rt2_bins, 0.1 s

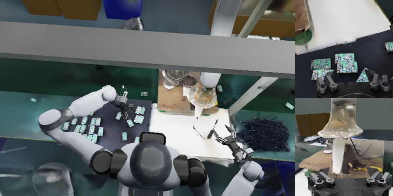R 297 -437 217, 89 39 -25, 39 -92 -4, 90. L 380 141 82, -13 -49 -86, -96 28 -1, 73. Camera -84 15 1270, 46 2 -89, 8 -100 2

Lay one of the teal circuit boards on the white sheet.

0 128 128 128 128 128 128 0 128 126 127 129 127 126 49
